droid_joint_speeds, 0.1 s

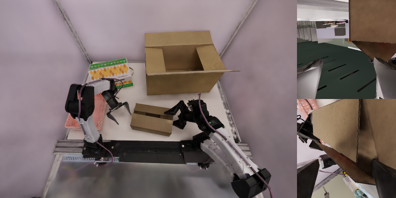R joints 21 34 24 -34 -28 73, 145 -134 137, 44 66 -61, -43 -44 -79, 86. L joints -13 111 68 -86 39 -35, 159 148 116, -62 -49 -61, 60 -80 3, 86. Camera -128 -5 838, 50 -1 -87, -2 -100 -1

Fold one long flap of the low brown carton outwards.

[0.00, 0.00, 0.00, 0.00, 0.00, 0.00, 0.00, -0.05, 0.01, 0.01, 0.00, 0.02, -0.10, 0.00]
